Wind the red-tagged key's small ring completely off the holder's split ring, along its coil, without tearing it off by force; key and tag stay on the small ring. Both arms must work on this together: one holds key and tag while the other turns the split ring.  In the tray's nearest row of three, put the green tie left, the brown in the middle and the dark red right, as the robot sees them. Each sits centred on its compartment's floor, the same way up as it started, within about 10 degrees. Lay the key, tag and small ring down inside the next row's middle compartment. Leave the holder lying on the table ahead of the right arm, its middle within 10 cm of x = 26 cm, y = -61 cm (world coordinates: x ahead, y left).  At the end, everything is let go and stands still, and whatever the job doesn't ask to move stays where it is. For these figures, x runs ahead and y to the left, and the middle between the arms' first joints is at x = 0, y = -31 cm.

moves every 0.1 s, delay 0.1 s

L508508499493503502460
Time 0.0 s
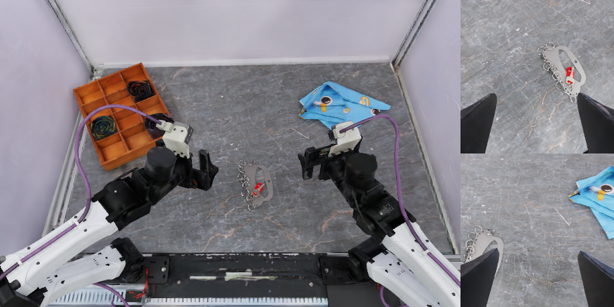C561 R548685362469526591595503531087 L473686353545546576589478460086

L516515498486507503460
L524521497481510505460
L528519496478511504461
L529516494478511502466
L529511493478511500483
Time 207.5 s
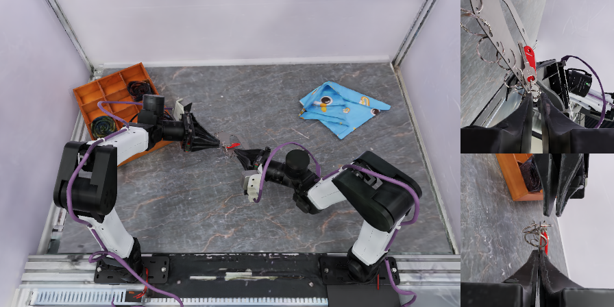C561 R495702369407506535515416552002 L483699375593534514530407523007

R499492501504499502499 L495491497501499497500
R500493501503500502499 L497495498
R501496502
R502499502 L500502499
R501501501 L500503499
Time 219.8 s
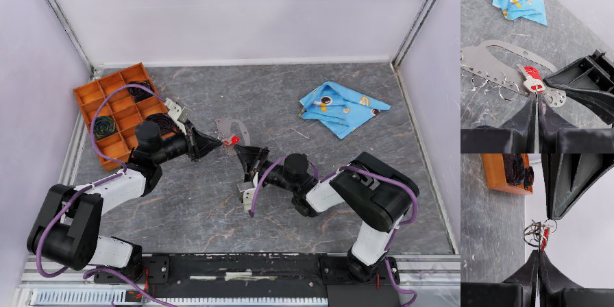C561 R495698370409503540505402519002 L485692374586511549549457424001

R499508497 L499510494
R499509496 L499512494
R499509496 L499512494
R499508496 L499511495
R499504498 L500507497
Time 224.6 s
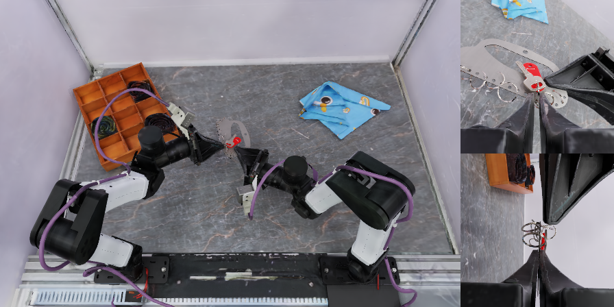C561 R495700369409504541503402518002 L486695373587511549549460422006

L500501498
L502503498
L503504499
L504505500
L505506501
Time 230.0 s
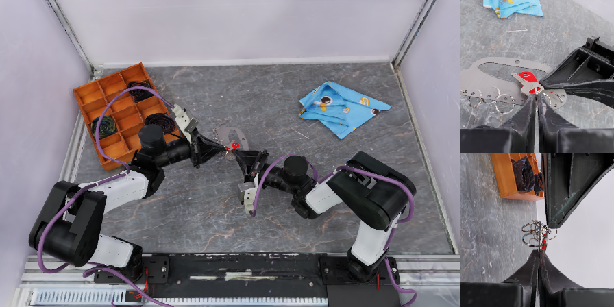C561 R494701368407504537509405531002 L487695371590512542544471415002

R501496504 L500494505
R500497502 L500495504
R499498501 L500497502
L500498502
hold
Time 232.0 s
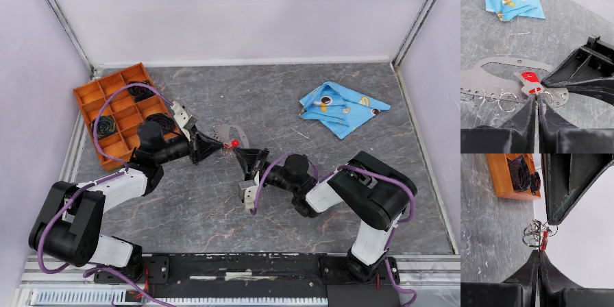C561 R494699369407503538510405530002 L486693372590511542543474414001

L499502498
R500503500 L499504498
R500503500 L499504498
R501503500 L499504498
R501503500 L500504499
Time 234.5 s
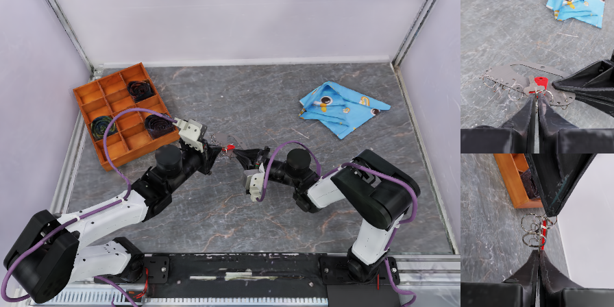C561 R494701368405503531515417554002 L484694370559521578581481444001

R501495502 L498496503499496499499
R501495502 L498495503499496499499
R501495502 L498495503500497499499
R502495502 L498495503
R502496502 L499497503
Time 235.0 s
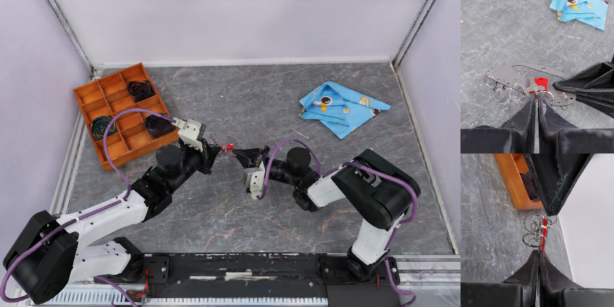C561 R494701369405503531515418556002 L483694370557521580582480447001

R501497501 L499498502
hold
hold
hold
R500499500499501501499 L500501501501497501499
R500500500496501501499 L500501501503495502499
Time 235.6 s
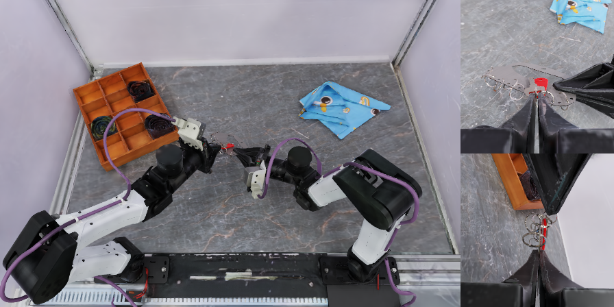C561 R494700369405502531516418556002 L484693371556520580583480447001

R500499500495501502499 L499502502504493503499
R500499500493501502499 L498502504505492503499
R500500500493500503499 L498502504506491503499
R500500500492500503499 L498504505507491504499
R499501500492500503499 L498505505507491504499
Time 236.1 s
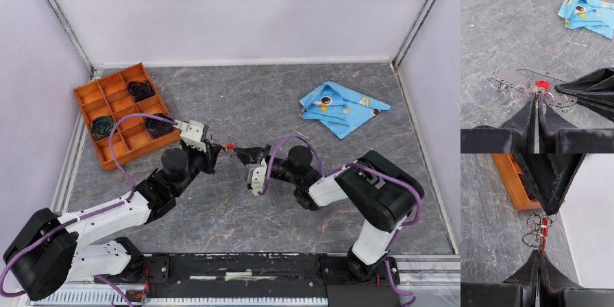C561 R495700369405502531518422560002 L484693371549519585587483454001

R498501499492500503499 L497505504508492504499
R498501498492499503499 L496505504508492504499
R498501497492499503499 L496506503508492505499
R498501497494499502499 L495506503506494504499
R498501497496499501499 L494505502504495503499
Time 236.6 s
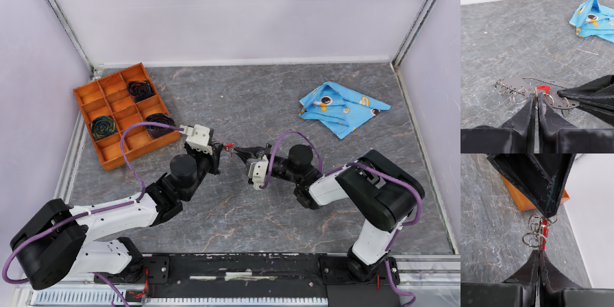C561 R495700370405502532521429567002 L485693372541514590591489460001

R498501497 L494505501503497503499
R498502497 L495506500502498503499
R498503497 L495507500502499503499
R498503497 L496507500502499503499
R498503497 L496507500501499503499
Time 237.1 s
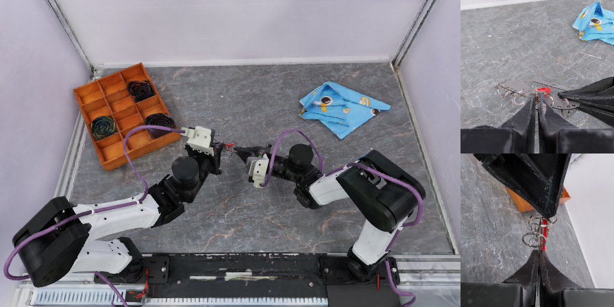C561 R495699370405501532522430568002 L485692372539512591592490462001

R498502497 L496507501
R498501498 L496505501
R499500498 L496504501
L496504501
L496504501
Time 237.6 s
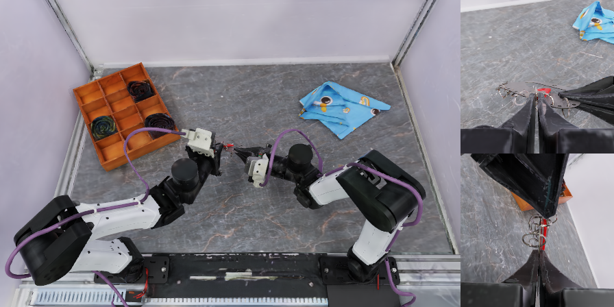C561 R495700370405502532522431569002 L485693372539511591592491461001

L498504500501497503499
L499504500502495504499
L500504500503493505499
L501503499504493505499
L501502499505493505499
R500498500 L500501500506493504499
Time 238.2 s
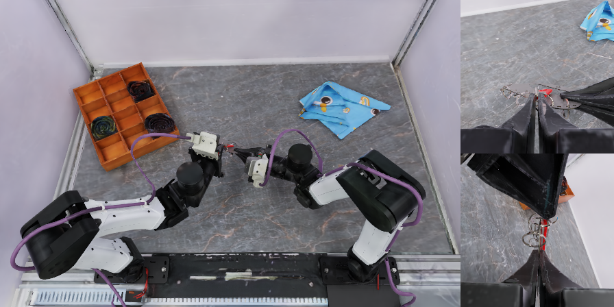C561 R495700370405503532521431569002 L485694371534509594594497466001

R500497500 L500501500506493504499
R500497500 L499501500506494504499
R500498500 L499501500504495503499
R500498500 L499501500502497502499
R500497500
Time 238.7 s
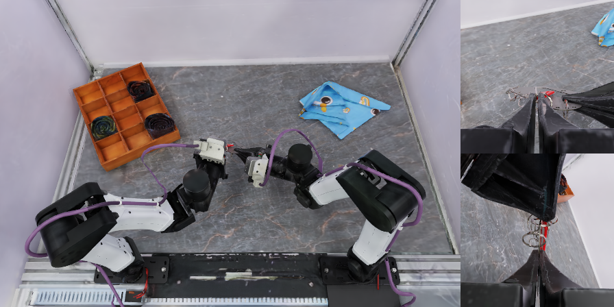C561 R495700370406503533522431569002 L486694371527503596596504473001

hold
L499502500
L499503500
L499503500
L499503500
L499503500
L499503500
L499503500
L499503500
R500500500498500501499 L499503500501499502499
R500500500495500502499 L499502500502498503499
R500500500493500503499 L499502501504497504499
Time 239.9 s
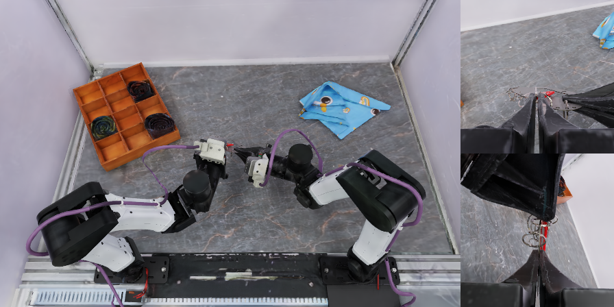C561 R495700370405502533522431569002 L486693371526502597597505474001

R500500499491499504499 L499501501504497505499
R499500499490499504499 L499500501505497506499
R499499499490499504499 L499499502506497506499
R499499500490499504499 L499497502506497506499
R499498500490499504499 L498496502507497505499
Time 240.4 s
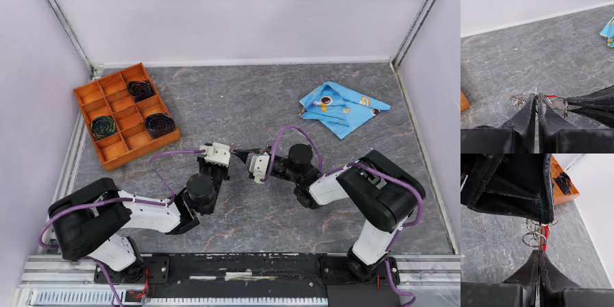C561 R495701369405502532524439575002 L486694371523499597597512478001

R499497500493499504499 L498494502505498503499
R499497501495499503499 L497494502504498501499
R499496501497499502499 L497494502503499500499
R499496501 L497494502
R499497501 L497494502
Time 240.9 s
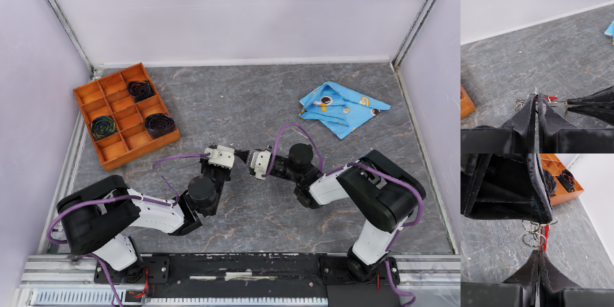C561 R495701369406502533526444579002 L486694371522497597596517479001

R499497501 L497495502
R499497501 L497495502
R499497501 L497495502
R499497501 L496494502502500497499
R499497501500499500499 L495493501502501495499
R499497501 L494492500502502494499
R499497501501499500499 L492491500501502493499
R499497502502499500499 L492491500499503492499
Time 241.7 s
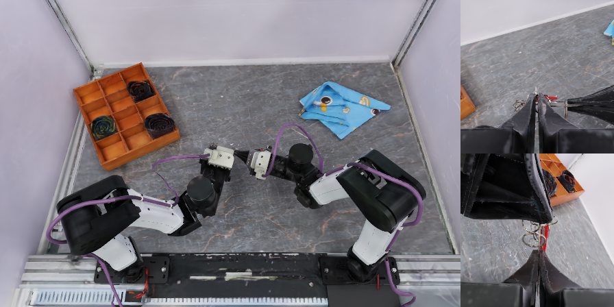C561 R494701369405502532526444579002 L486694371523496597596517478001

R500497503503500499499 L492490501497503492499
R500498503503500499499 L493491502494503492499
R500500504503501498499 L494493502492503493499
R500501503502501498499 L494494503490504494499
R501501504503501498499 L495494504489504495499
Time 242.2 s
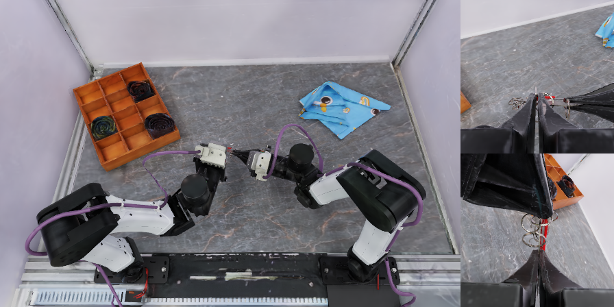C561 R494700368405500530524442578002 L485692369526500596596509474001

R502501505503501498499 L497494505487503496499
R502502505503502497499 L497494505485503497499
R502504505502502497499 L497496505484503498499
R502505505502502497499 L497496504483503499499
R502505505501502497499 L497496503483503499499
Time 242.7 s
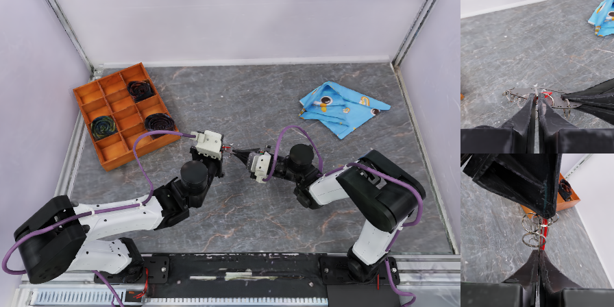C561 R494699368404499530524439576002 L484691370531515594595503468001

R502506504501502497499 L497496502482503499499
R502507504500502497499 L497496501487502498499
R502507504500502497499 L497497500491502498499
R502507504499502497499 L497497500496501498499
R502507504499502497499 L497497500497501498499
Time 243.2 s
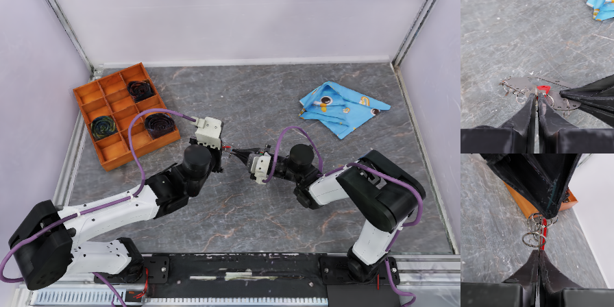C561 R494698368404499529524437574002 L484691370532529590594499467001

R503507505499502497499 L497496501
R503507505499502497499 L497496501
R503506505499503497499 L498495501
R503506506499503497499 L498495502
R503506506499503497499 L498494502
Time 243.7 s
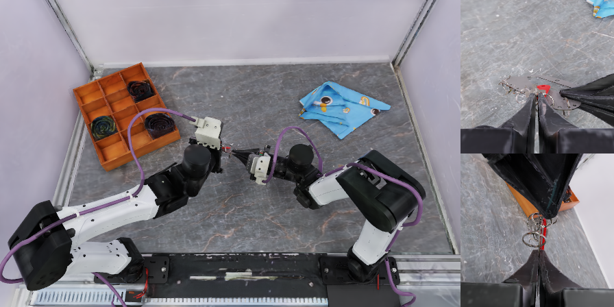C561 R493699368404499529523437575002 L484691370532531590594498466001

R503505506500503498499 L498494502
R503505506499503498499 L498494502
R503506506500503498499 L498493502497501498499
R503506506500503497499 L498492502495502498499
R503507507501503497499 L498491503493503498499
R504508507501503497499 L498490503492503498499
R504509507501503497499 L497490503492503498499
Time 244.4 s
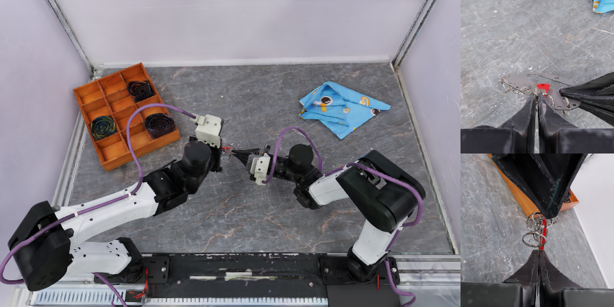C561 R493698368404499529523437574002 L484691370534535588594498465001

R504510507500503497499 L497490503492503498499
R504512507500503497499 L497491502491502498499
R504514507499503496499 L497491502491502499499
R504516507499503496499 L497492501491502499499
R504519507498503495499 L497494501491502500499
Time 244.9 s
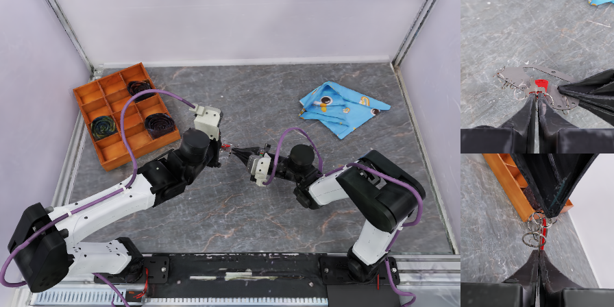C561 R493697368404497529523434571002 L484689370536543583593494463001

R505521507498503495499 L497494501490502500499
R505522508497503495499 L497494501490502500499
R505523508497504495499 L497493500490502500499
R505524508497504494499 L497492500490502499499
R506524509496504494499 L497492500493502499499
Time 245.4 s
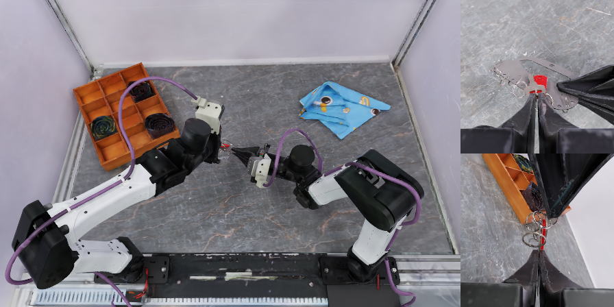C561 R493696368404496527523432569002 L484688370537552577592493461001

R506525509495504494499 L497493500495501498499
R506525508495504494499 L498494500498501498499
R506523509495504495499 L499493501499501497499
R506522508495504495499 L500492502499501497499
R506521508495504495499 L500491503500500496499
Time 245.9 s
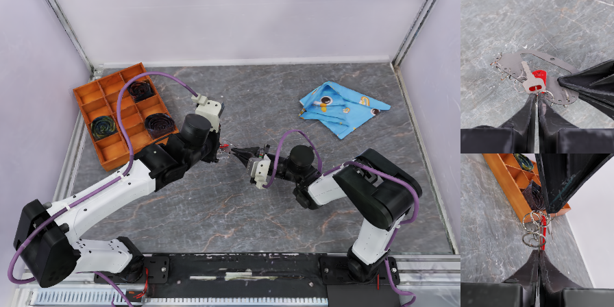C561 R493697368404496527522431569002 L483689369536557574592493461001

R506519508495504495499 L501489504500500496499
R506518507495504496499 L501489504501500496499
R506517507495504496499 L501489504501500496499
R506518507495504496499 L501488504502500496499
R506517507495504496499 L501488504502500496499
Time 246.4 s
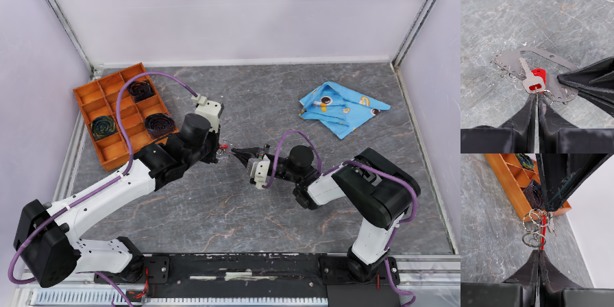C561 R493698368404497528522431569002 L483690369537558573591492460001

R506517507495504496499 L501488504502500496499
R506517507495504496499 L501488504502500496499
R506517507495504496499 L501488504502500496499
R506517507495504496499 L501486505501500497499
R506517507495504496499 L501484505501500497499
R506517507495504496499 L502482506
R506517507494504496499 L502481506501500497499
R506518507494504496499 L502480507501500497499
R506518507494504496499 L502479507501500497499
